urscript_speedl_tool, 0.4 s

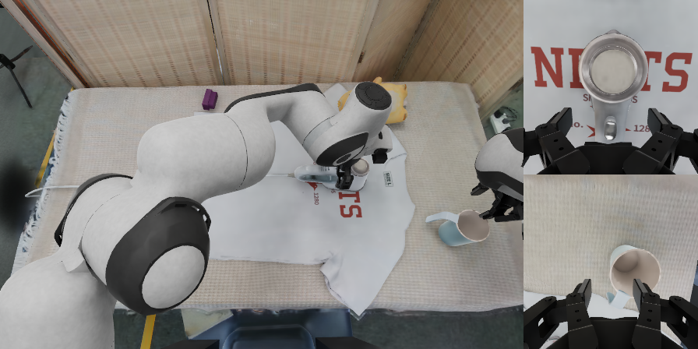R 493 683 218, 0 100 -5, 5 -5 -100, 48. L 187 774 346, 0 100 -1, 2 -1 -100, 85. Camera 842, -3 92 40, 100 3 0

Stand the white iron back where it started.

speedl(in_tool([0.000, 0.000, 0.000, 0.00, 0.00, 0.00]), a=5) # right
rq_move(111) # right
speedl(in_tool([0.001, -0.001, 0.000, 0.00, 0.00, 0.00]), a=5) # left
rq_move(0) # left
